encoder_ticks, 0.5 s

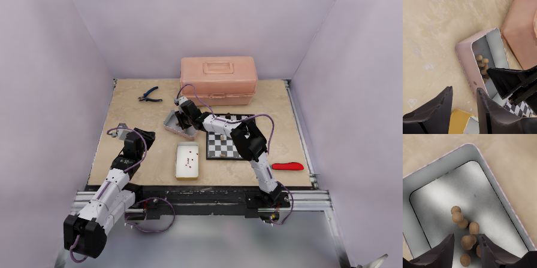R joints 45 127 93 -7 2 9, 406 108 50, 54 51 -67, 61 -78 -10, 27. L joints -14 42 23 -10 -16 -63, 279 247 137, 87 5 -49, 43 -57 71, 28. Camera -161 12 962, 48 -1 -88, -1 -100 1
2564,3498,3110,1973,2070,2146,27,1887,2527,2312,1929,1867,1336,28

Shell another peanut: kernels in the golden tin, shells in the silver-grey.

2555,3501,3109,1980,2082,2159,28,1887,2527,2312,1933,1867,1336,28
